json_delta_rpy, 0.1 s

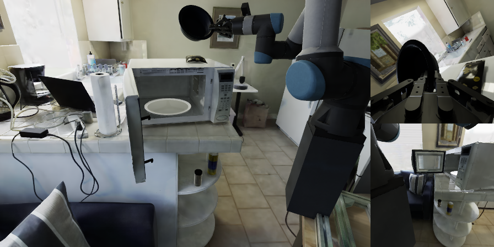R 533 -227 1068, 98 -19 -7, -19 -78 -59, 12. Camera 251 767 1028, 35 -84 -42, -92 -39 3

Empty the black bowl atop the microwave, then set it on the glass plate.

{"arm": {"position": {"x": -0.4, "y": 0.7, "z": -0.6}, "rotation": {"roll": 0.1, "pitch": 0.0, "yaw": -0.2}, "grip": 0.00}}
